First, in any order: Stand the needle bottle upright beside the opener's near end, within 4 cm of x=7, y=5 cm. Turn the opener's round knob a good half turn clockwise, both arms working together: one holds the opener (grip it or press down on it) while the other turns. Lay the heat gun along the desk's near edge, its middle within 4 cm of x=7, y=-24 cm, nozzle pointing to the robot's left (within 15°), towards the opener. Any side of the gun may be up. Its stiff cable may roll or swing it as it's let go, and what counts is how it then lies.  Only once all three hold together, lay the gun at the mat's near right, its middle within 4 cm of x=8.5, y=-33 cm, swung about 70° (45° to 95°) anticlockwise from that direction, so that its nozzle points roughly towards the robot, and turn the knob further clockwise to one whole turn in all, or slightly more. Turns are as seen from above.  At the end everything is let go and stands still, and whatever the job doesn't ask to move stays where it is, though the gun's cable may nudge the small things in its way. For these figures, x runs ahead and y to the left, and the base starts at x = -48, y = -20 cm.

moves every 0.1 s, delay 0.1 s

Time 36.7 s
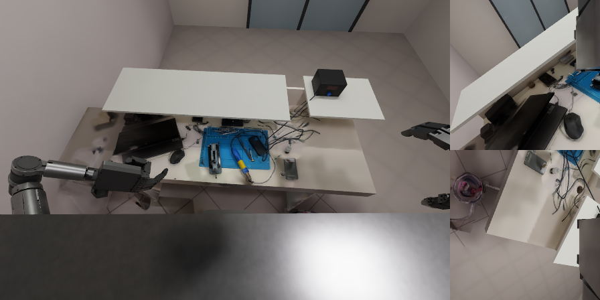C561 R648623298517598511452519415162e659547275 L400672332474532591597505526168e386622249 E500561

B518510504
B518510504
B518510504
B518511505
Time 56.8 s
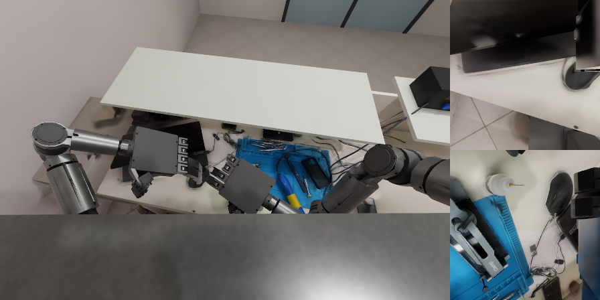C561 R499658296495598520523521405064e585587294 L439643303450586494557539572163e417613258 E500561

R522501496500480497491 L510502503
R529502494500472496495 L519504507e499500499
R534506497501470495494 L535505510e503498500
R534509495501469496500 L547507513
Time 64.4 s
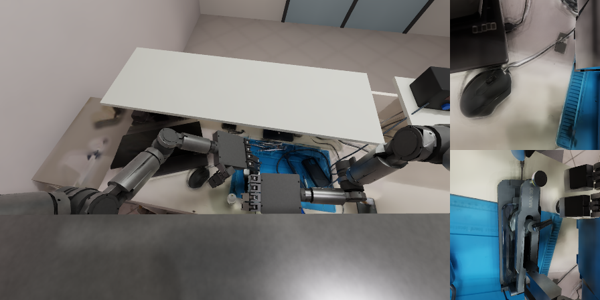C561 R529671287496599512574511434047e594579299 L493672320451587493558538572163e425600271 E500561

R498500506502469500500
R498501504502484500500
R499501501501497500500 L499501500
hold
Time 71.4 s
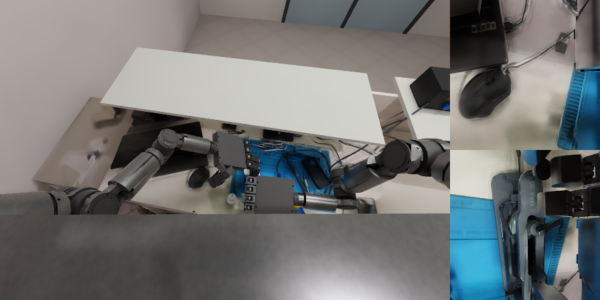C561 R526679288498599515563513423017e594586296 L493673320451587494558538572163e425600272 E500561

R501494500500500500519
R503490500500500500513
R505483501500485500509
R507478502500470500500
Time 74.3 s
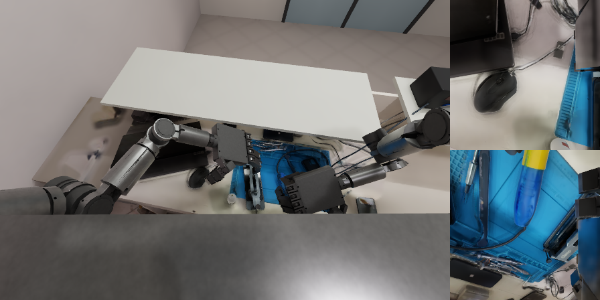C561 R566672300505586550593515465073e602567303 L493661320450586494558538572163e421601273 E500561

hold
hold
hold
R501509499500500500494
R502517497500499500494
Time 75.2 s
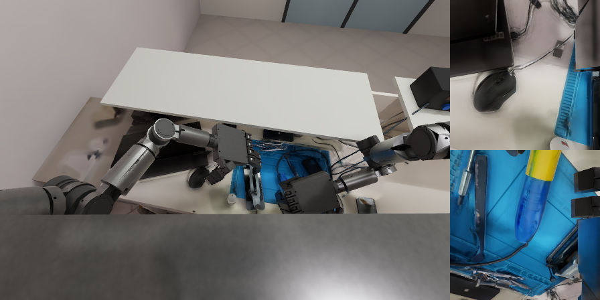C561 R567683298504587550593515467067e603577300 L493661319450587494558539572163e421601273 E500561

R500509498500499501488
R501506499500499500488
R500504500500500500488
R500504500500500500492
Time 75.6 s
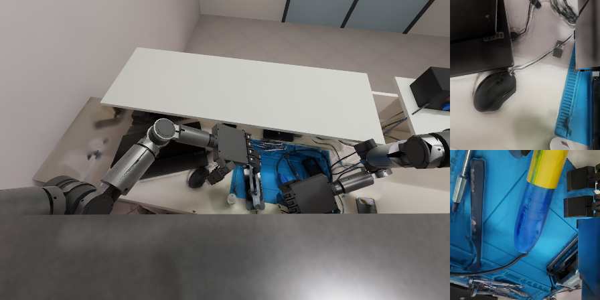C561 R567687298503587550594515468052e604582297 L493661319450587494558539572163e421601273 E500561

R500503500500500500489
R500502500500500500491
R500500500500500500480
R500500500500500500482
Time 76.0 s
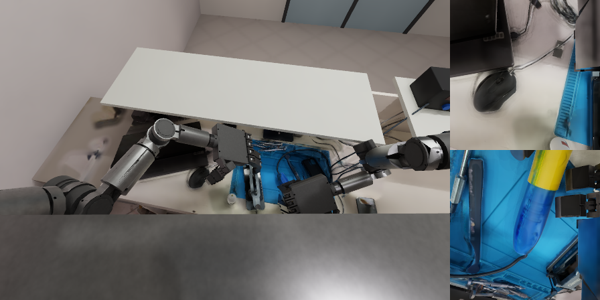C561 R567688298502587550594516468038e604583297 L493661319450587494558539572163e421601273 E500561

R500500500500500500491
hold
hold
hold
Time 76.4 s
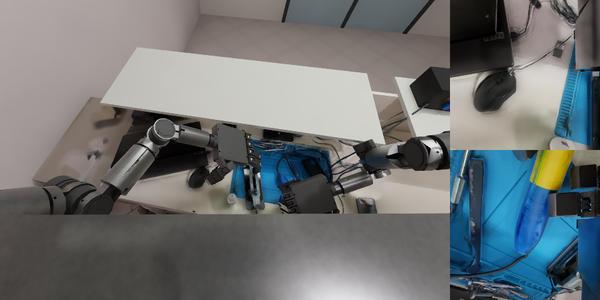C561 R567688298502587550594516468027e604583297 L493661319450587494558539572163e421601273 E500561

R500499500500500500489
R500497500500500500489
R500492500500500500494
R500487500
R500480500
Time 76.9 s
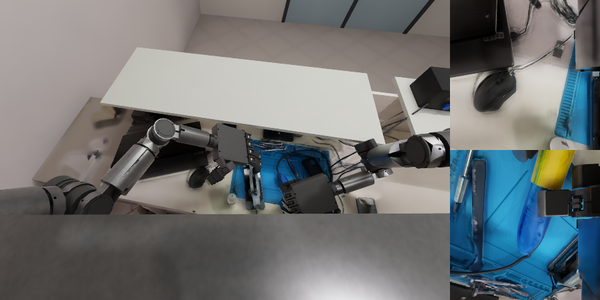C561 R568686298503587550593515468019e604581298 L493661319450587494558539572163e421601273 E500561

R500475501
R500477501
R500481501
R500490501
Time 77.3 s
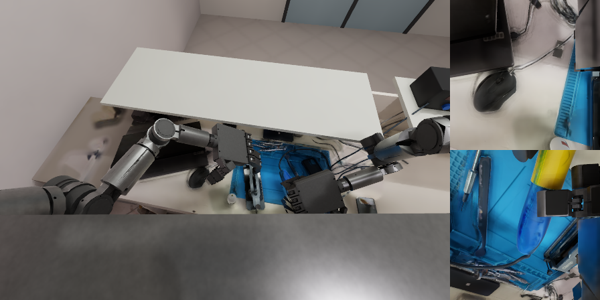C561 R568677298503587550593515468019e603572301 L493661319450587494558539572163e421601273 E500561

R499498501
R500500500
hold
hold
R501498498504503505500
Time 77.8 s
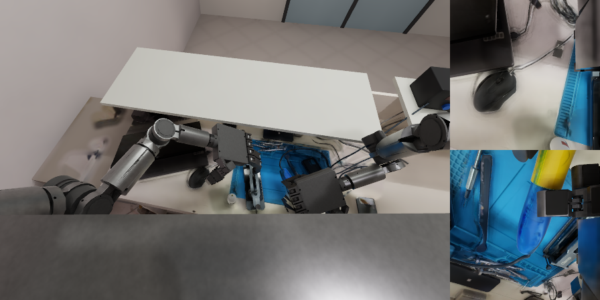C561 R568675298503587550593515468019e604571302 L493661319450587494558539572163e421601273 E500561

R503496497507506511500
R509494493511511519500
R511491492515515524500
R512495486512522520500
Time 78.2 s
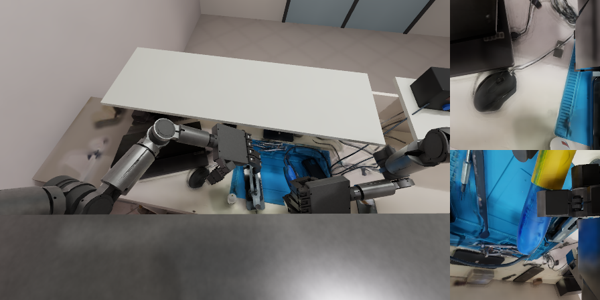C561 R568671297490577563583541462019e612580297 L493661319450587494558539572163e421601273 E500561

R512498487511528516500
R510500486507533510500
R508502485502536504500
R506502486501537503500
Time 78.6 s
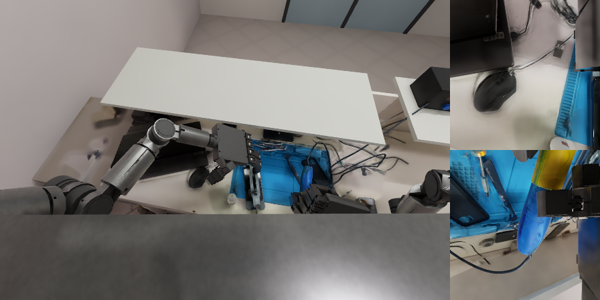C561 R573670293507565576550563441019e620599281 L493661319450587494558539572163e421601273 E500561

R506502486501537504500
R504505486500536506500
R503507488499536507500
R502509489498536508500
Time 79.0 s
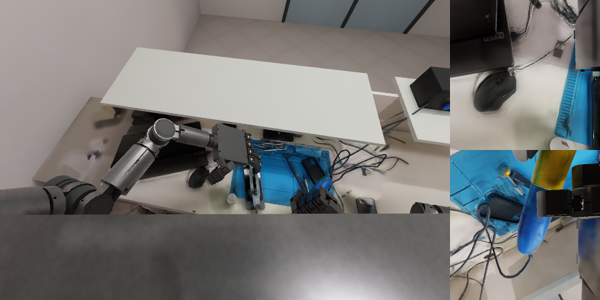C561 R575671289542566563507566425019e615612265 L493661319450587494558539572163e421601273 E500561

R500511490498536509500
R499512490498536509500
R499512490498535509500
R500517493498527507500
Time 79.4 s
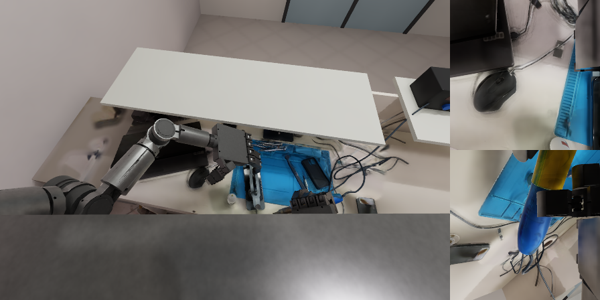C561 R576676285559574533459562433019e600620248 L493661319450587494558539572163e421601273 E500561

R500523495499519505500
R498520497500509503500
R499515497500503500500
R499509499499501500504
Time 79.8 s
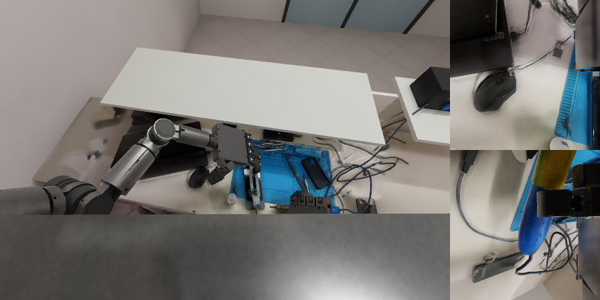C561 R576684284560578518441558444019e587620237 L493661319450587494558539572163e421601273 E500561

R500504499
R499502500500500500510
R500501501501500500509
R500500500500500500512
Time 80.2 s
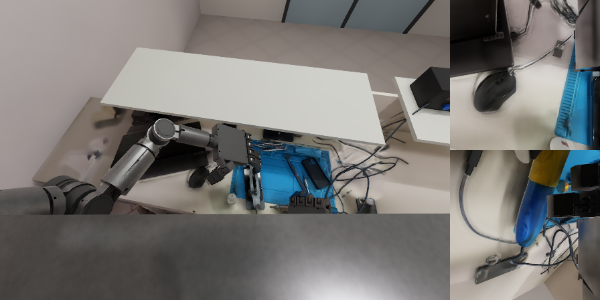C561 R576686284560578517441558444030e583619234 L493661319450587494558539572163e421601273 E500561

R500498500500500500509
R500498500500500500508
R500498500500500500505
R500498500500500501506
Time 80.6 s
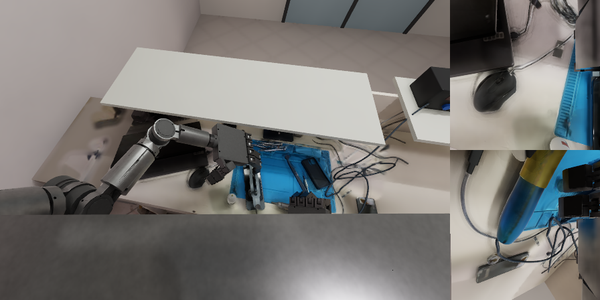C561 R576686283560578517441558444046e584620235 L493661319450587494558539572163e421601273 E500561

R500498500
R500498501500500500506
R500498501
R500497500498500501507
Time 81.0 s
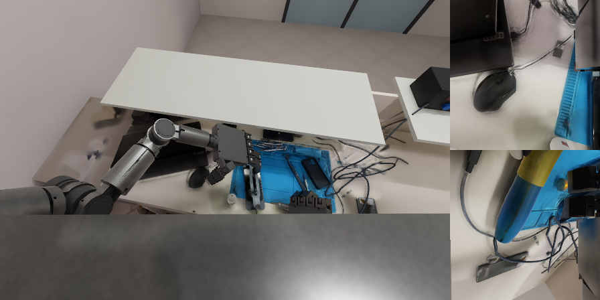C561 R576685283560578516440558444055e586620237 L493661319450587494558539572163e421601273 E500561

R500497500495500502506
R500487502490500504511
R500476502485500506509
R501476504482499508506
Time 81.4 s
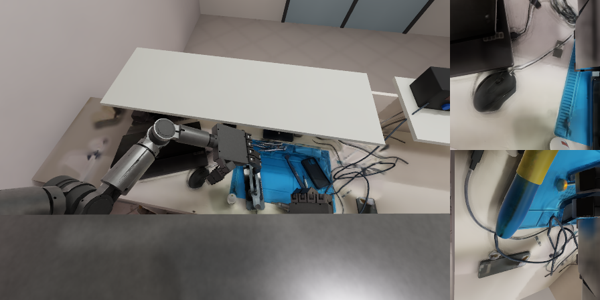C561 R575681283557582507438548438070e594620246 L493661319450587494558539572163e421601273 E500561

R502480504481499509500
R502487503484500508500
R501493503486501506500
R501497502492500503500
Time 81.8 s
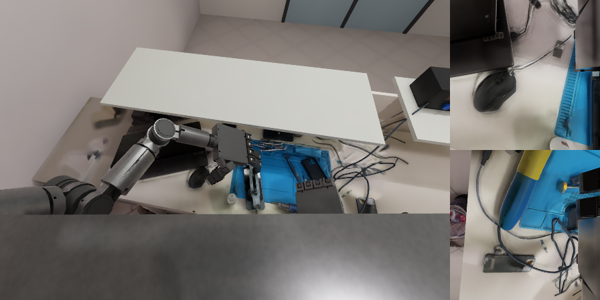C561 R576673284547587486434524428075e606616262 L493661319450587494558539572163e421601273 E500561

R501499501
hold
hold
hold
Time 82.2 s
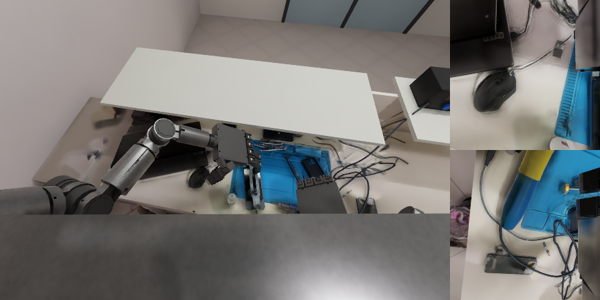C561 R576673285545587482434520427075e609615265 L493661319450587494558539572163e421601273 E500561

hold
R501506501499495503493
R503512501499490505493
R505522501499491504494
R504531501499493503500
R503524501500497501500
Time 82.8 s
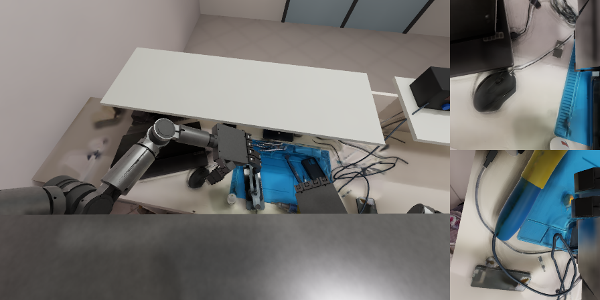C561 R576680284541590486442514420067e614613266 L493661319450587494558539572163e421601273 E500561

R502516500
R500510500500500500488
R500505500500500500488
R500504500500500500488
